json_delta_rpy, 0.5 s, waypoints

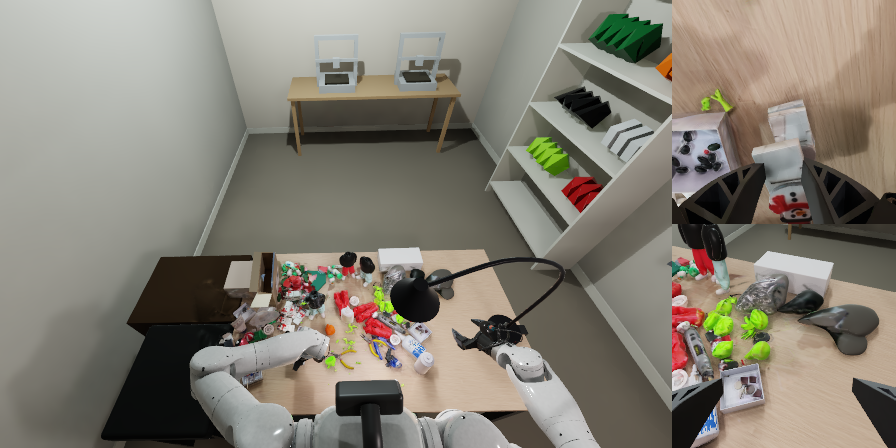R 358 -423 217, 75 29 -59, 37 -93 1, 90. L 321 221 61, 14 29 -95, -92 38 -2, 32. Camera -41 51 1250, 68 0 -74, -2 -100 -2

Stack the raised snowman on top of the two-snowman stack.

{"left": {"position": {"x": -4.6, "y": -1.7, "z": -22.1}, "rotation": {"roll": 0.7, "pitch": 0.1, "yaw": 2.5}, "grip": 0.25}}
